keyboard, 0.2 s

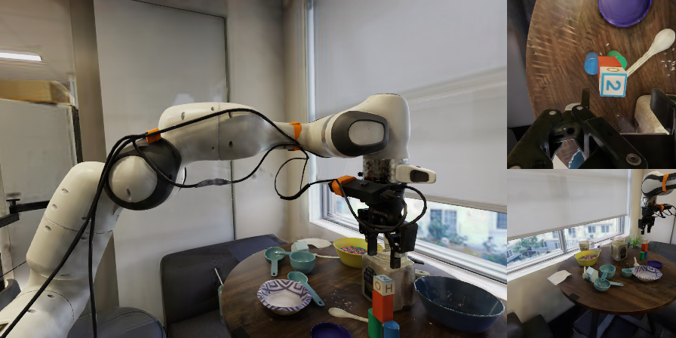R 277 243 523, -1 100 0, -25 0 97, 62. Camera 439, 0 7 100, 100 3 0

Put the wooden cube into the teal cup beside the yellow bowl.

> f2 x1
